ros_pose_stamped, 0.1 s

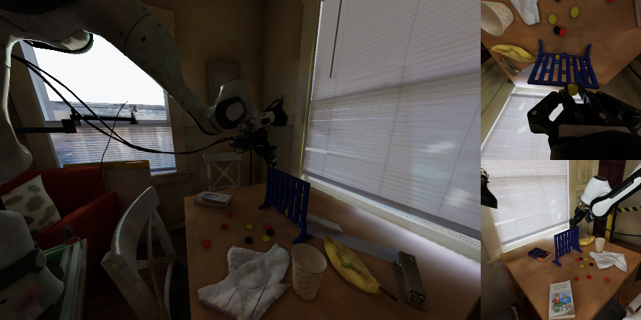R 702 -192 297, 48 -19 -85, 30 95 -5, 30. Camera 196 -511 453, 69 69 -24, 71 -71 0
pose: {position: {x: 0.7020, y: -0.1923, z: 0.2967}, orientation: {x: 0.140, y: 0.953, z: -0.063, w: 0.262}}
gripper: {position: 0.0305}

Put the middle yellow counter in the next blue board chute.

pose: {position: {x: 0.7238, y: -0.2114, z: 0.2981}, orientation: {x: 0.159, y: 0.936, z: -0.062, w: 0.308}}
gripper: {position: 0.0000}
